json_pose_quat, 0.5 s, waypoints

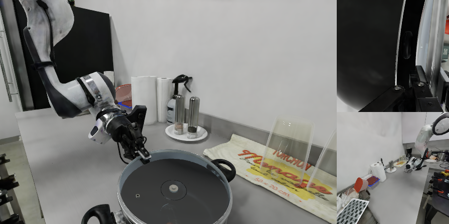R 488 -279 136, -1 -95 -30, 1 -30 95, 15. Camera 255 -595 391, 67 68 -30, 71 -70 3
{"arm": {"position": [0.488, -0.279, 0.136], "rotation": [0.592, 0.806, 0.000, -0.005], "gripper": 0.015}}

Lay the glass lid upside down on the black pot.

{"arm": {"position": [0.487, -0.280, 0.137], "rotation": [0.574, 0.819, -0.002, -0.004], "gripper": 0.030}}
